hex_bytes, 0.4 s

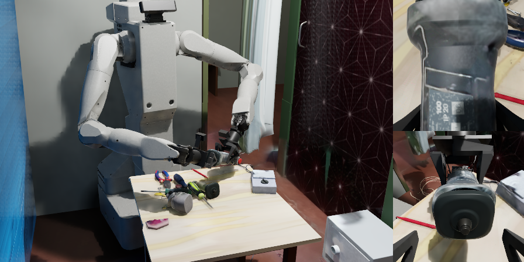R 45 734 1657, 54 40 74, 80 2 -60, 89. L 119 779 1749, -47 64 -61, -80 -1 60, 64. Camera 881, 0 34 94, 100 0 0

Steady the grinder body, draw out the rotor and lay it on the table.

8418428607D37FF7F70228027FF7FC7F67FF7FCBF3
